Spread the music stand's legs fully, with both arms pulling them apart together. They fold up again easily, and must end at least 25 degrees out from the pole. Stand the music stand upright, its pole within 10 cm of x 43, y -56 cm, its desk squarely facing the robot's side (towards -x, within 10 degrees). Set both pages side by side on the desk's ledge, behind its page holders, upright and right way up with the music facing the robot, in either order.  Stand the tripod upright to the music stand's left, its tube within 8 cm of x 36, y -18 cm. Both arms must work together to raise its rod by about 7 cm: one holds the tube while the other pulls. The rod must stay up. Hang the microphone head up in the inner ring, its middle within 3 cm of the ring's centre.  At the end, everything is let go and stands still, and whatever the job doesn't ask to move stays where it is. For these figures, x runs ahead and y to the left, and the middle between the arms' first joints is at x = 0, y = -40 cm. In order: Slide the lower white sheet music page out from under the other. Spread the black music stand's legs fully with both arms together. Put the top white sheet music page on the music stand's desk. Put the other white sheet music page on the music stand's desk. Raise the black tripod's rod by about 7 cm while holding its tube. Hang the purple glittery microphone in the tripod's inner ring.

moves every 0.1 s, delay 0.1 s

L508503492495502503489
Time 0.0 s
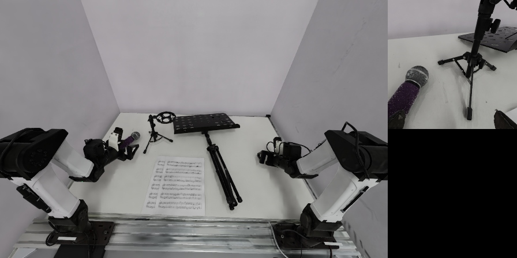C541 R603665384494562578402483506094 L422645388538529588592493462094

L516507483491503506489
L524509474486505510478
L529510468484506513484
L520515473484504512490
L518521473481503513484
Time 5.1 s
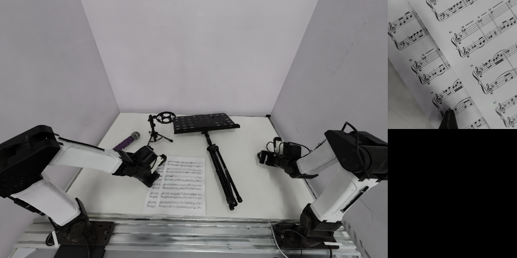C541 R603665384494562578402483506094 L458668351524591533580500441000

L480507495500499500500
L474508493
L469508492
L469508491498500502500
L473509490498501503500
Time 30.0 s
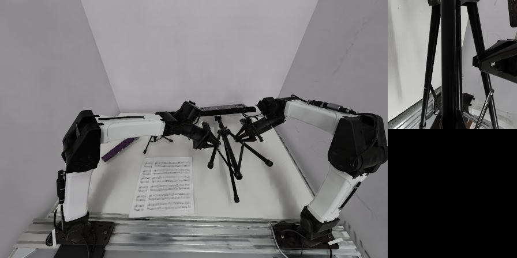C541 R549621370422562493437423514013 L529620362584554501553416514013

R495482513517495507490 L503485495503504496490
R494483510516497507490 L503485495503504496490
R492484504514502508490 L503485495503504495490
R490487499511506510490 L503485495503504496490
R490487496510507510490 L504485494503504495490
R490486500509504508490 L504484496503503495490
R491485505510501507490 L504483500504501495490
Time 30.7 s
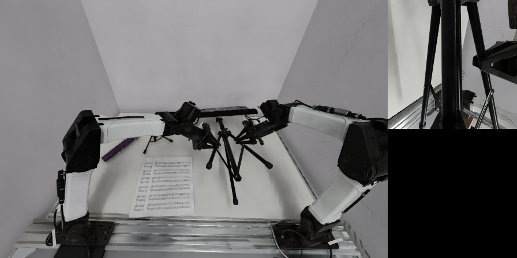C541 R549621368420560500442421519013 L529620360584554497554417513013

R491486507510499506490 L504484502505500495490
R492487506510498506490 L505485501505500496490
R493488504510498505490 L506485500505501496490
R493488504510497505490 L506486500505501496490
R493488503510497505490 L506485500505501496490
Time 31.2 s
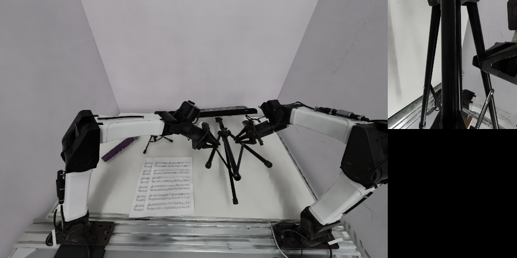C541 R548620368419559502443420519013 L529620361584554498553417514013

R493488504510497505490 L506485500505501496490
R493488504510497505490 L506485500505501496490
R493488503510497505490 L506485500505501496490
R493488503510497505490 L506485500505501495490
R493486497513497505490 L506485494509501495490
R494484491517496504490 L505484488512501495490
R495481487520496504490 L505483484515502495490
R497477488523495503490 L505480484518502495490
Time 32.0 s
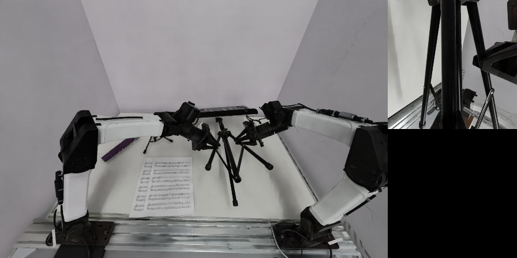C541 R548620365418558503444419517013 L528619357584554498554416511013

R498476493525495503490 L506480489520502495490
R499477497526495502490 L507482493522502495490
R500478499528494501490 L508483495523503495490
R501478500528494501490 L508483497524503495490
R502477501529493500490 L508482498524503496490
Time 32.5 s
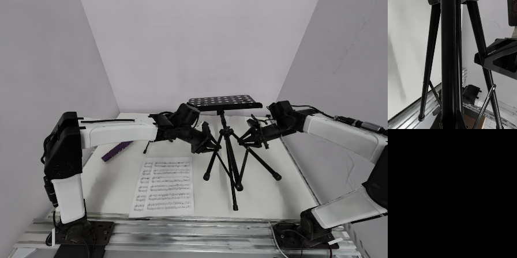C541 R549613360417556509444417503013 L528614352585553504553415497013

R503476502530493500490 L508481499525504496490
R504471503531491499490 L508477502526505497490
R506468504532491499490 L508474503527506497490
R508462506533490498490 L509469505528506498490
R509456507533489497490 L509462507528506499490
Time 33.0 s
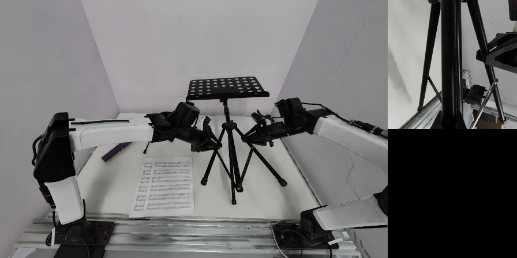C541 R552607358417554516444418485013 L528609351585552510553418477013

R510451510535488497490 L509458509529507500490
R511452510535487496490 L508459510530507501490
R513461510535487495490 L508467510530508502490
R513468511534487494490 L509474511528507503490
R513480513533488494490 L509485513527507504490
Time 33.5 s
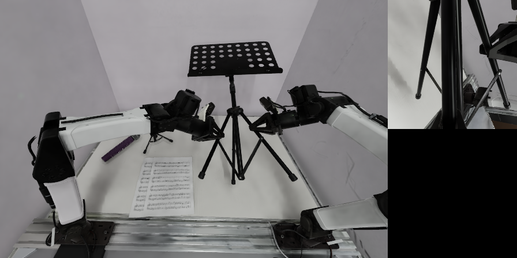C541 R557592360417551522445427459013 L528597354584550519552430452013

R514489516532489493490 L511493515526506504490
R515500521533490493490 L512505520526505504490
R516506525533491492490 L514512524526505504490
R517513531534491491490 L514519530526504504490
R518520536535491491490 L514526535527503505490
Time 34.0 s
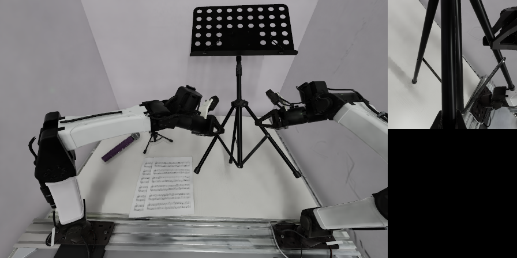C541 R561590362417548528446442439013 L529596358583549527553448433013

R517527540535492490490 L513532539527503506490
R517531542535492489490 L512537539526504507490
R517533541534493488490 L509540538526504508490
R517533540534494488490 L507541538526504508490
R516532536533495489490 L505540535526504508490
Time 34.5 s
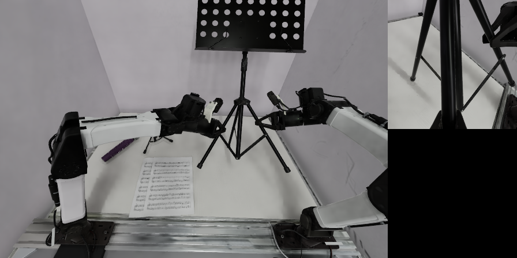C541 R566598373416543534448460424013 L533604369581544538554466423013

R515530533532496489490 L504540532525504508490
R514531530531497490490 L502542530524503508490
R514533528530498490490 L501544528523503507490
R513535525527500491490 L500546525520503507490
R512535522523500491490 L499547522517502507490
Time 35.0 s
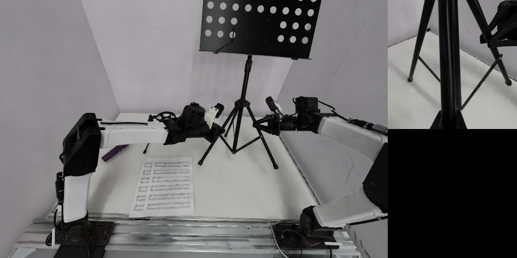C541 R568607379416535541451480415014 L535612377582535546553484417013

R511532519519501491490 L498545518513501507490
R511530515515502491490 L498543514509501507490
R510530512512502492490 L497542511506501507490
R510531510509503492490 L497544509504501508490
R510532510507503492490 L497545508502501508490
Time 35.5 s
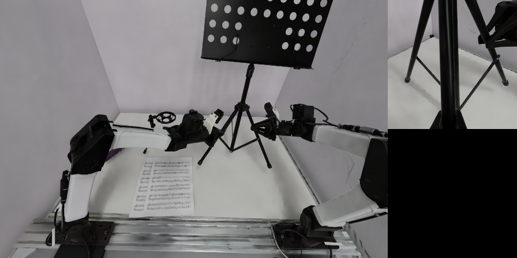C541 R568613382415530543452490413014 L535617379582530549553492416013

R510533509506503491490 L497546508501501508490
R510530508505503491490 L497543507501501507490
R509529507505503492490 L496543506501501507490
R509529507505503492490 L496543506500501507490
R509529507505503492490 L496543506500501508490
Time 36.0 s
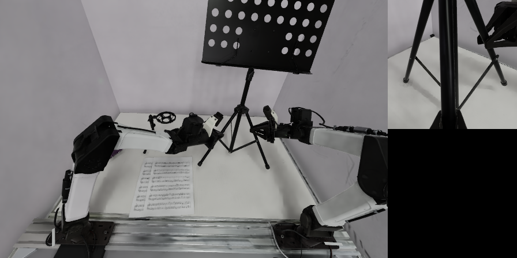C541 R568616382415530544452492413014 L535620380582529549553494415013

R508530507504504492490 L497544506500501508490
R508531506504504492490 L497544506500501508490
R508529506503504492490 L497543505499501508490
R507526506503503492490 L497540505499500507490
R507523505503503492490 L496538505499500507490
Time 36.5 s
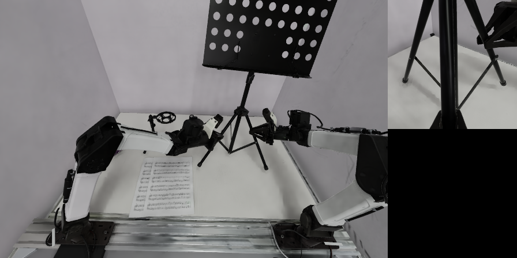C541 R568619383415530544452492413014 L535623380582530549553495415013

R507522505503503492490 L496537505499500507490
R507522505503503492490 L496537505499500507490
R507522505502503492490 L496536504499500507490
R507522505502503492490 L496537504499500507490
R507522505502503492490 L496537505499500507490
R507522505502504492490 L496537505499500507490
R507521505502504492490 L496536504499500507490
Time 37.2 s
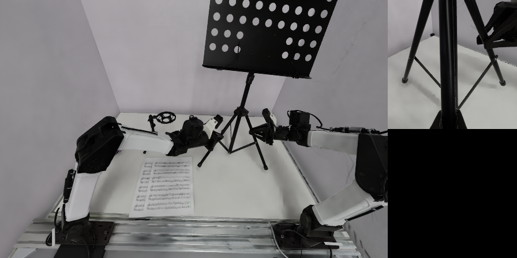C541 R568619383415530544452493413014 L535623380582529549553495415013

R507521505502504492490 L496536504499500507490
R508523505504504492490 L496539505500500507490
R508524504505504491490 L497541505501500506490
R508526504507504490490 L498545505503500504490
R509527504508504489490 L498547506505500503490
R509527504509504488490 L499548506506500503490
R509526504510504488490 L499547506506500503490
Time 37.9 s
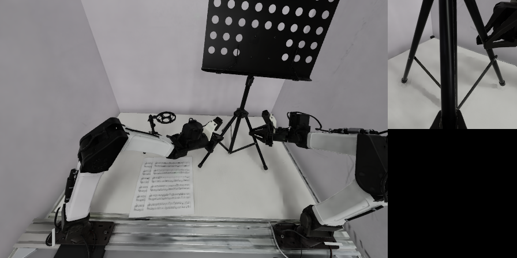C541 R569621383416530546451500413014 L536627380583524550552498415013

R509525504509504488490 L498546505506499503490
R508525504509504489490 L497545505506499503490
R508523504507504490490 L496542505504499504490
R507524504505504491490 L495542506502498505490
R507525504504504491490 L495543505501498506490
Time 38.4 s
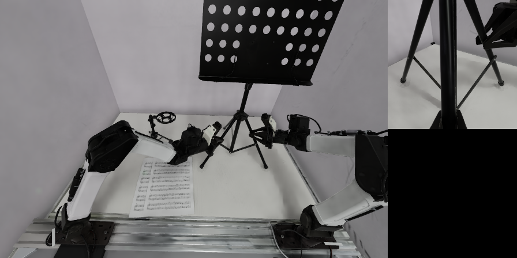C541 R569623383417529548452508413014 L537629381584517551551502414013

R507528504502504492490 L495545504499498506490
R507530503501505492490 L494547505498498507490
R507531503499505492490 L494547505497498507490
R507530503499505493490 L494546504497498507490
R507528502498505493490 L494544504497498507490
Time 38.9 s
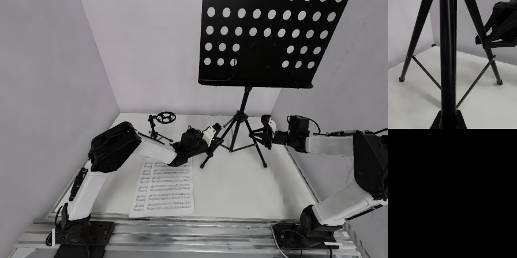C541 R569624383418528549452512413014 L537631381584516551551503414013

R507527502498505493490 L494543504497498507490
R507526502498505493490 L493542504497498507490
R507526502497505493490 L493542504496498507490
R507526502497505494490 L493542504496498507490
R507527502497505494490 L493542504496498507490
